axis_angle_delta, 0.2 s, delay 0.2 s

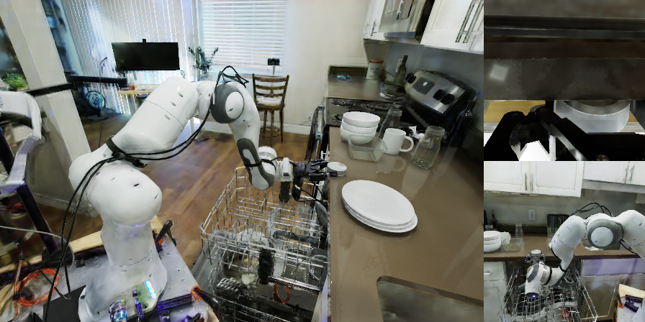R 752 -82 17, 57 -78 25, 81 59 0, 73. Camera -25 -506 484, 52 71 -48, 81 -59 2

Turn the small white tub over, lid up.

position: -0.2 0.0 0.2; rotation: -0.80 0.07 -0.60 0.1; gripper: 3.2
